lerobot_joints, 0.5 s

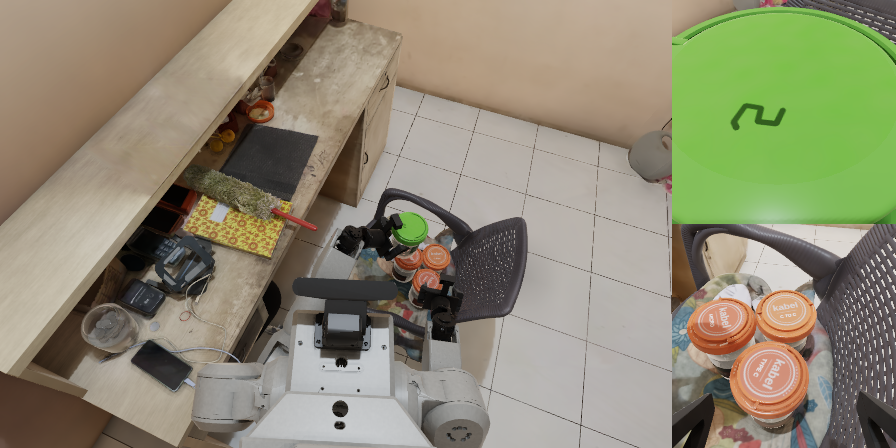R joints 29 -6 -10 128 -13 -41 -8, 432 -328 -71, 84 -15 -53, -18 -98 0, 89. L joints 14 -2 -28 -105 -22 49 55, 542 -181 60, 33 -81 -49, -92 -38 -1, 84. Camera -124 9 1206, 53 1 -85, 4 -100 1
{"right_j1.pos": 29.2, "right_j2.pos": -5.5, "right_j3.pos": -9.6, "right_j4.pos": 127.6, "right_j5.pos": -13.1, "right_j6.pos": -40.9, "right_j7.pos": -7.6, "right_grip.pos": 99, "left_j1.pos": 14.3, "left_j2.pos": -2.0, "left_j3.pos": -28.0, "left_j4.pos": -104.5, "left_j5.pos": -22.1, "left_j6.pos": 48.5, "left_j7.pos": 54.6, "left_grip.pos": 93}

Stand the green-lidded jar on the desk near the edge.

{"right_j1.pos": 27.9, "right_j2.pos": -4.5, "right_j3.pos": -8.2, "right_j4.pos": 127.3, "right_j5.pos": -14.3, "right_j6.pos": -44.6, "right_j7.pos": -11.6, "right_grip.pos": 99, "left_j1.pos": 0.3, "left_j2.pos": -1.8, "left_j3.pos": -22.7, "left_j4.pos": -118.6, "left_j5.pos": -23.6, "left_j6.pos": 50.0, "left_j7.pos": 47.3, "left_grip.pos": 85}
